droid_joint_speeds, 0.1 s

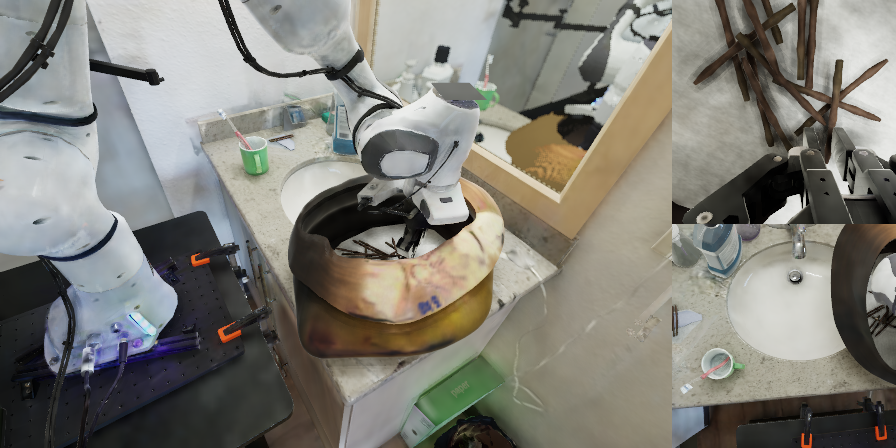R joints -9 20 -11 -126 6 145 40, 520 -188 31, -1 1 -100, 91 41 0, 16. Camera 128 -498 565, 40 60 -69, 85 -52 3

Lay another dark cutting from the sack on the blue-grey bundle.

[0.01, 0.01, -0.01, 0.00, 0.01, 0.01, 0.00, 0.82]
